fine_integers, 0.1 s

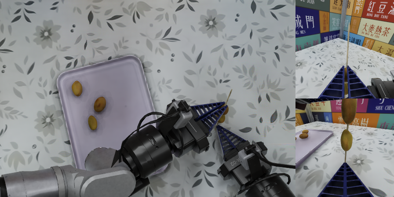R 349 -150 37, 85 49 -20, 50 -87 0, 2. L 375 -140 155, 51 -86 -9, -84 -51 17, 8. Camera 134 28 1151, 26 -1 -97, -3 -100 0
34877,-14981,3740,-21314,-5709,-17430,182,37476,-14030,15470,17105,-7849,14117,797

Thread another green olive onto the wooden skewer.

34949,-14881,3904,-21267,-5717,-17458,0,36605,-13620,13221,17454,-8077,13747,702
